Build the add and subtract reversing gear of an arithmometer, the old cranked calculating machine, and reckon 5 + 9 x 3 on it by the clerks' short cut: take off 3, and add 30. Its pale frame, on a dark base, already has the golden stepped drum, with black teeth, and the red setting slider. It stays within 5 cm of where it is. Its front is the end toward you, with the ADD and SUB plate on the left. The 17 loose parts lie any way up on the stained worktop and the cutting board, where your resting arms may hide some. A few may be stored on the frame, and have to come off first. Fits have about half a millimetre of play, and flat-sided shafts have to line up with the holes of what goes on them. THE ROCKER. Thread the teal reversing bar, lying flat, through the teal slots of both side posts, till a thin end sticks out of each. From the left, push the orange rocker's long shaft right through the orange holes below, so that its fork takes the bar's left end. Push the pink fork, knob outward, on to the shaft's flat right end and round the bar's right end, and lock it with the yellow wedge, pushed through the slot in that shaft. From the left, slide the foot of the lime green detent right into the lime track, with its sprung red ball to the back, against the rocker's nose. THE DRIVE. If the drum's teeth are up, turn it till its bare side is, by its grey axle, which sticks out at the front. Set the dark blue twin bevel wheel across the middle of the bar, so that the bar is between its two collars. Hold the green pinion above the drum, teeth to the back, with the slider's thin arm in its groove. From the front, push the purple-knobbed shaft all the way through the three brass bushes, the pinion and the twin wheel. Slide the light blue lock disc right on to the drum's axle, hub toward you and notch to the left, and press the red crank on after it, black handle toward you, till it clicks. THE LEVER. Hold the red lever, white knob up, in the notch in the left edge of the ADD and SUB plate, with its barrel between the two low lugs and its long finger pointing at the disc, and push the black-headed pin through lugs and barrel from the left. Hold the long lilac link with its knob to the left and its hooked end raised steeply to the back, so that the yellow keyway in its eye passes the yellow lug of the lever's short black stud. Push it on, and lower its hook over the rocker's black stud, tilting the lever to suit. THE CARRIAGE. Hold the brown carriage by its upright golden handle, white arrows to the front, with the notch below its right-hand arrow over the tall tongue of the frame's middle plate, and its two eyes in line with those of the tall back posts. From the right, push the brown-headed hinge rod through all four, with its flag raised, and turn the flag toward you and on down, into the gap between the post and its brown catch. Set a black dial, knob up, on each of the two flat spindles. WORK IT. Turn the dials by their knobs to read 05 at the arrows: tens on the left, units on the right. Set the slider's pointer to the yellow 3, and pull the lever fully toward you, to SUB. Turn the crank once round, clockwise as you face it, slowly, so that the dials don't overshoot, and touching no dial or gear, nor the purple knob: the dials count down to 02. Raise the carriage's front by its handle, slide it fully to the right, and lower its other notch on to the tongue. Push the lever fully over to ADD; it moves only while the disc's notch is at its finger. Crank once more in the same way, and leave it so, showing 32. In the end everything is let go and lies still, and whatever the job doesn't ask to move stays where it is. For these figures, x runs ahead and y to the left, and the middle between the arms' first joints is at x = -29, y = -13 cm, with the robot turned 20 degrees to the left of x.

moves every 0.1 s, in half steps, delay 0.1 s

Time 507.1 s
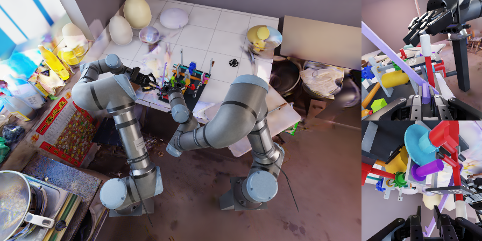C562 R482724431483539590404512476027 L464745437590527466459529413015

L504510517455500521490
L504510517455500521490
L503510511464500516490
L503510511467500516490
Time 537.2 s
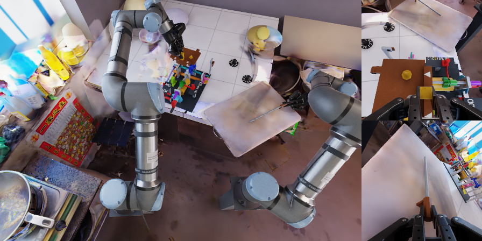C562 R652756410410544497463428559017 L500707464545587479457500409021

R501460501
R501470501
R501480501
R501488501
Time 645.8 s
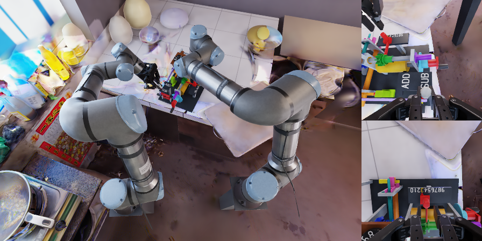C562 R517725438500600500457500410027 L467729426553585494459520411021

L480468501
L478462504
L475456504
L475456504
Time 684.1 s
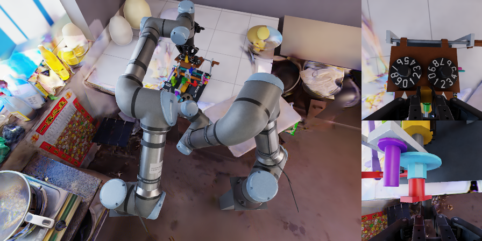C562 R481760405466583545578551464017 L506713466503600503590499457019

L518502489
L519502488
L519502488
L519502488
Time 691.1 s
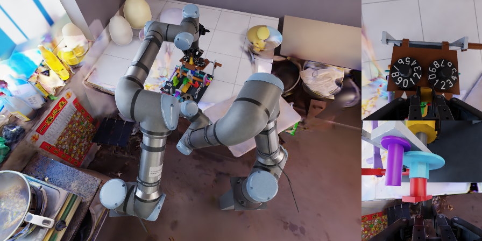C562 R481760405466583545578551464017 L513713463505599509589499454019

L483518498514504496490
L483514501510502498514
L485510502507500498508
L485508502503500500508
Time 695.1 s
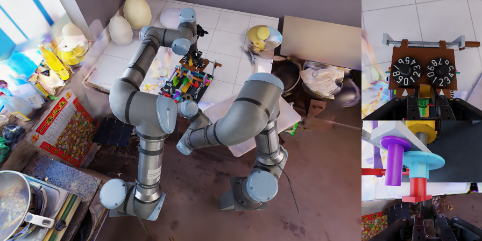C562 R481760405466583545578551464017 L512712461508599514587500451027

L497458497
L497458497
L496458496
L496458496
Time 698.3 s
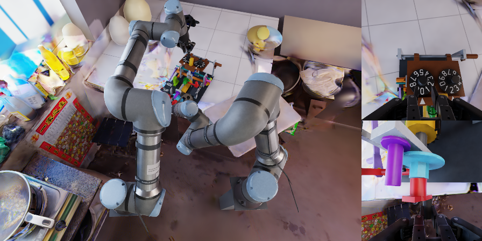C562 R481760405466583545578551464017 L506706472520596518585492448027

L494504510501500499500
L494504510
L495504512
L496504510
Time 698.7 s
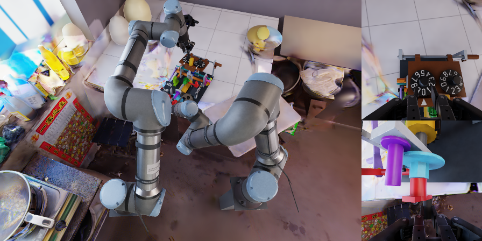C562 R481760405466583545578551464017 L505706473521596518585491448027

L496504510500500497500
L498502509
L498500506
L499502504
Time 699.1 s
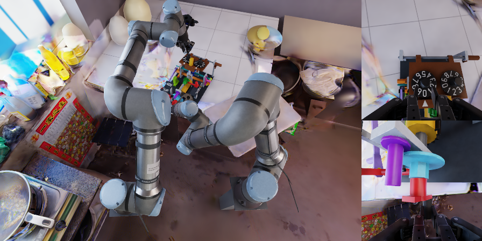C562 R481760405466583545578551464017 L505706474521596518585491448027

hold
hold
L495504512501500499500
L490506520504502496500
L486508528504502493500
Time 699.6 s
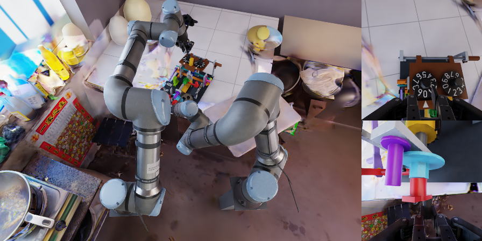C562 R481760405466583545578551464017 L505707474522596518585490448027

L484508534505502491500
L482510535504502490500
L482510538504502490500
L482510538504502490500
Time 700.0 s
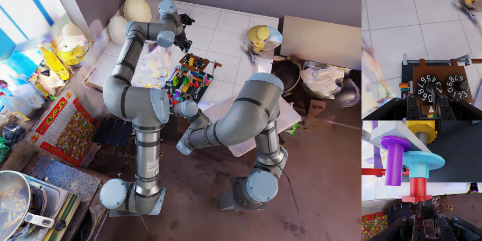C562 R481760405466583545578551464017 L503708477525595519584488448027

L482510538504502490500
L482512538504502490500
L482512538504502490500
L482512538504502490500
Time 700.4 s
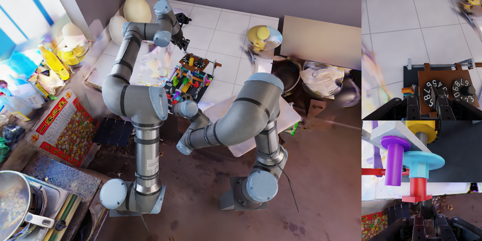C562 R481760405466583545578551464017 L501709483530593520583485447027

L482510538504502490500
L484514536502502491500
L485516535502502491500
L488524529501502493500
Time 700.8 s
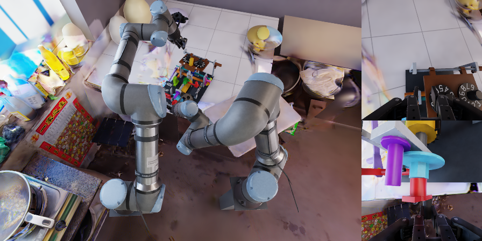C562 R481760405466583545578551464017 L499710487533592521582483446027

L491528522
L495534514
L498536509
L499538507
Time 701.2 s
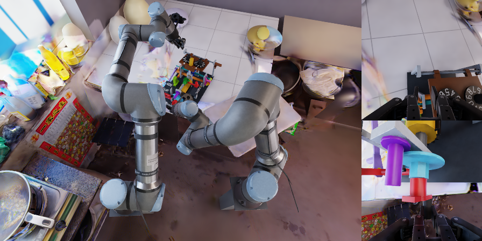C562 R481760405466583545578551464017 L497714490536591521581480445027

L500542503
L500534503
L501532501
L501530501
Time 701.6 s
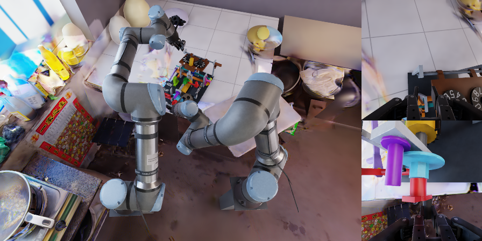C562 R481760405466583545578551464017 L497717491537591522581480445027

L501528501
L501526501
L501526501
L501524501
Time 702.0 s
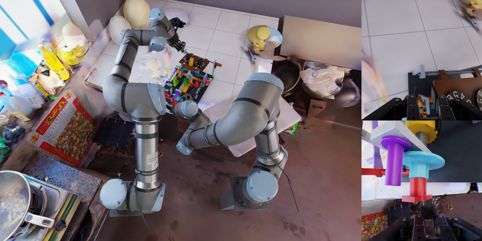C562 R481760405466583545578551464017 L497721491537591522581480445027

L500522500
L501522499
L501520499
L501518499
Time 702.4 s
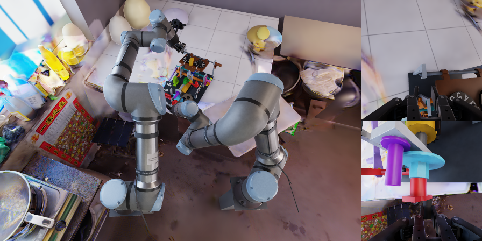C562 R481760405466583545578551464017 L497723491537591522581480445027

L501516499
L501516499
L501514499
L501512499
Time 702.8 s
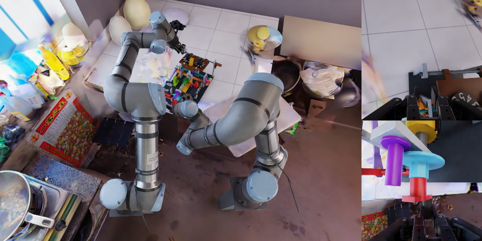C562 R481760405466583545578551464017 L497725492537591522581480445027

L501512499
L503512500
L503510500
L501510501
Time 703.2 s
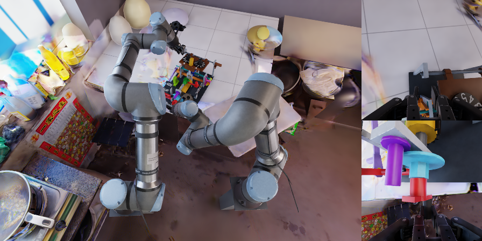C562 R481760405466583545578551464017 L497727492537591522581480445027

L501510499
L501508499
L501508499
L501508499
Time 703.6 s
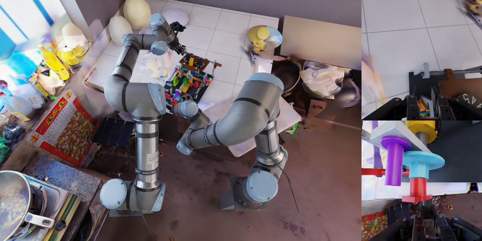C562 R481760405466583545578551464017 L497728492537591522581480445027

L501508499
L501508499
L501506499
L501504499
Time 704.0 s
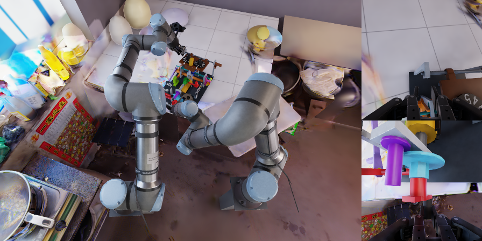C562 R481760405466583545578551464017 L497729492537591521581480445027

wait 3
L504500498
L508500497
L510500495
L511500494
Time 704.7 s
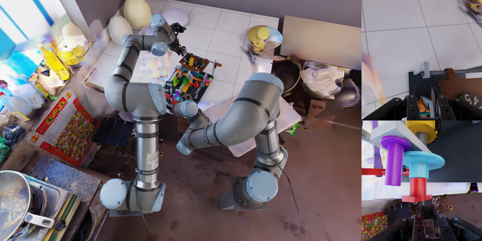C562 R481760405466583545578551464017 L498729492537591521581480445027

L508498497
L507496495
L507494495
L507494495
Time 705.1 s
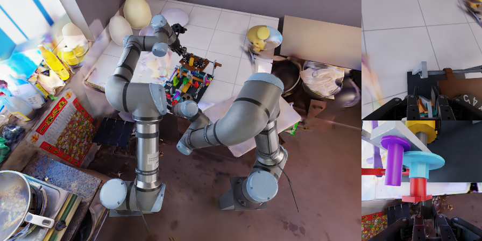C562 R481760405466583545578551464017 L499730491536591521581480445027

L508492497
L508492497
L508492497
L507492495
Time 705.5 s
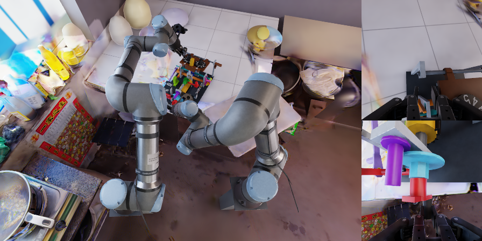C562 R481760405466583545578551464017 L500730490536591521581480445027

L507492495
L507492495
L507494495
L505494497
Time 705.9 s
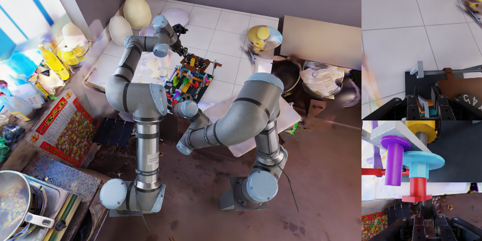C562 R481760405466583545578551464017 L500730490536591521581480445027

L505494497
L507492498
L508492497
L508492497
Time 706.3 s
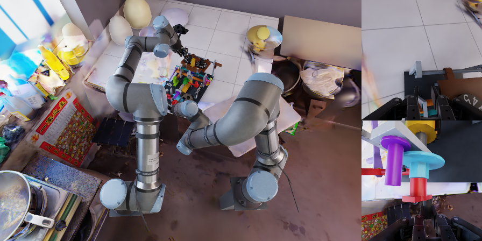C562 R481760405466583545578551464017 L501730489536591521581480445027

L505492497
L504492498
L501492499
L500492500
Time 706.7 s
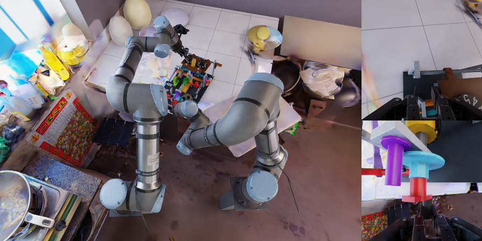C562 R481760405466583545578551464017 L502730489536591521581480445027

L500492500
L500494500
L500494500
hold
hold
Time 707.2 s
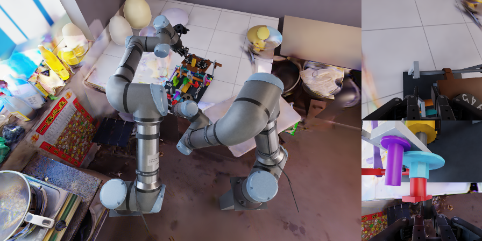C562 R481760405466583545578551464017 L502729489536591521581480445027

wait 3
L503502500
L505502497
L505502497
L510502495
L511502494
L510502495
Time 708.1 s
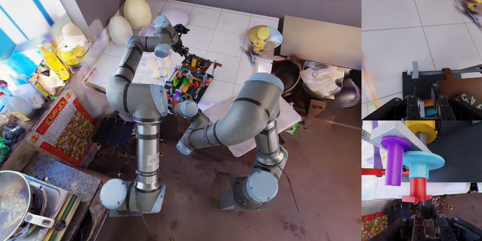C562 R481760405466583545578551464017 L502729489537591521581480445027

L510502495
L510500495
L510500495
L508500497
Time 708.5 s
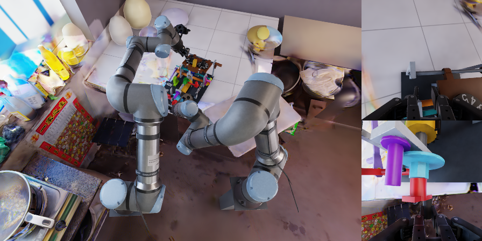C562 R481760405466583545578551464017 L503729488537591521581480445027

L508500497
L508500497
L508500497
L508500494
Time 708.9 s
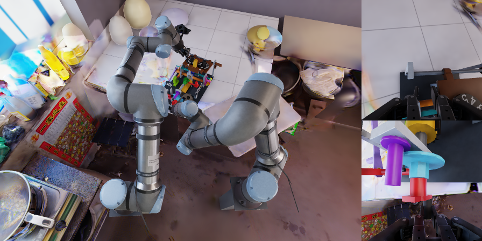C562 R481760405466583545578551464017 L504729488537591521581480445027

L508502494
L508502494
L507502495
L508502497
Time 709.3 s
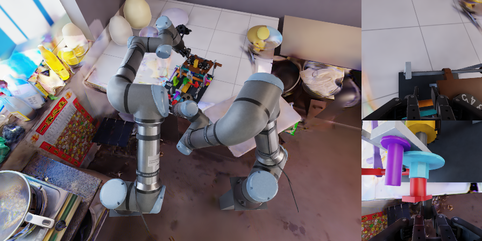C562 R481760405466583545578551464017 L505729487537591521581480445027

L505500497
L504500498
hold
hold
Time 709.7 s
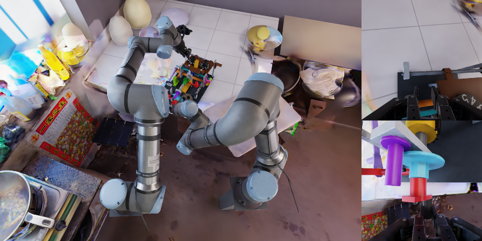C562 R481760405466583545578551464017 L506729487537591521581480445027

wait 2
L501500499501498501500
L504500498
L505500497503498500500
L505500497
L507502495
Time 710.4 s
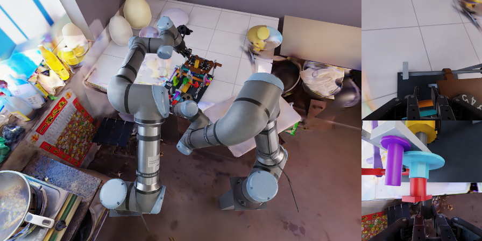C562 R481760405466583545578551464017 L506729487536591522582481446027

L505502497503500497500
L504502498
L504500498
hold
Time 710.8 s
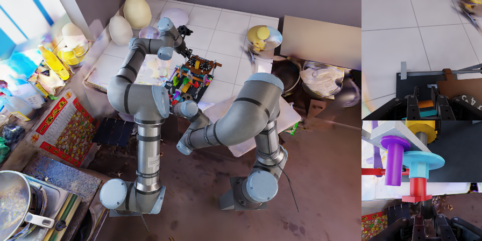C562 R481760405466583545578551464017 L507729486537590523582481445027

hold
L496494502
L490490505499500501500
L489480503
L489472501
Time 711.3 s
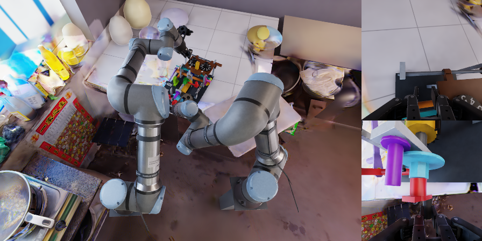C562 R481760405466583545578551464017 L507729486537590523581480445027

L490464499
L493458499501500499500
L494456498
L494454498
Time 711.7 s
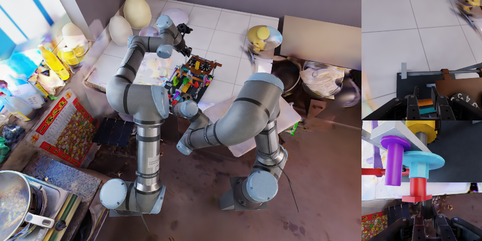C562 R481760405466583545578551464017 L507725486537590523581481445027

L494454498
L494454498503500500500
L494454498
L496454496
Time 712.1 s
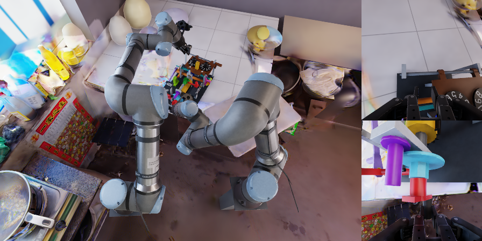C562 R481760405466583545578551464017 L506720485538590524581480445027

L496454496
L495454493
L499460489
L503464481502498504500
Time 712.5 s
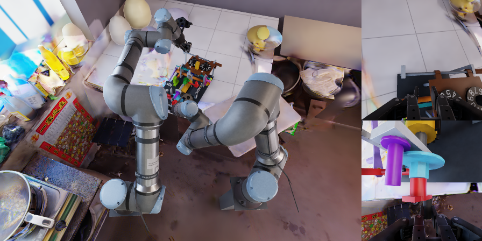C562 R481760405466583545578551464017 L506715485538589524581481445027

L503474484
L503484487
L502492491
L500496497
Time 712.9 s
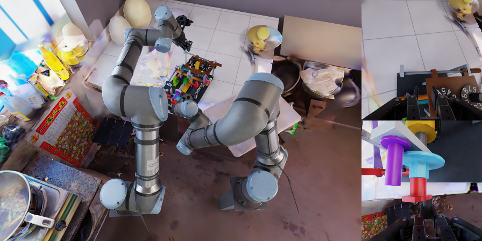C562 R481760405466583545578551464017 L506711483536590525582482445027

hold
hold
L502500491499500501500
L507498483497500503500
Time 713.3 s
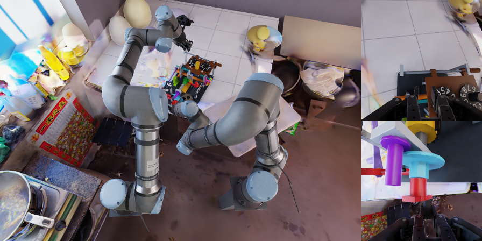C562 R481760405466583545578551464017 L507711482536590525582483446027

L513496474498500506500
L516494466496498507500
L519492463496498510500
L518492462496498510500
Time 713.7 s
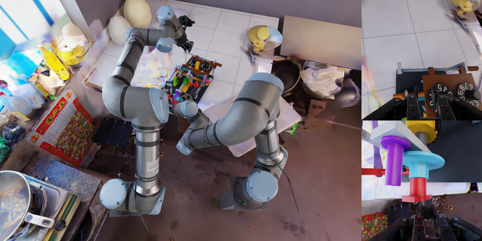C562 R481760405466583545578551464017 L508710480534591525583484446027

L519492461496498510500
L518492462496498510500
L519492461496498510500
L519492461496498510500
